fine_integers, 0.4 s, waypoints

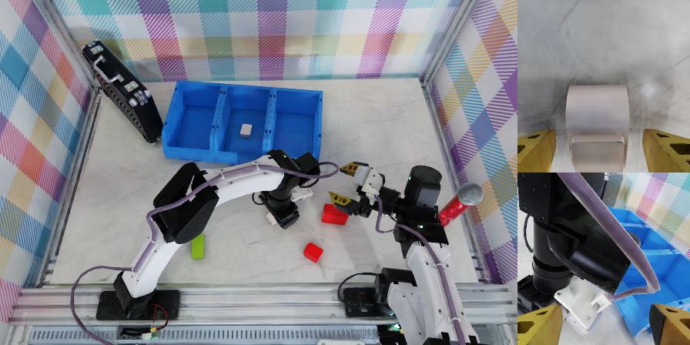R 230 -185 208, 53 82 -21, 84 -47 28, 59. L 238 -48 16, -1 2 -100, -83 -56 0, 59. Camera -165 -12 950, 50 1 -87, -1 -100 -2
22967,-18517,20795,-17219,-12914,-16370,5925,23836,-4751,1623,-27595,14730,339,5854

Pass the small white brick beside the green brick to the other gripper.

22962,-18514,20790,-17202,-12914,-16364,5906,24096,-4083,5627,-27688,14562,315,5942
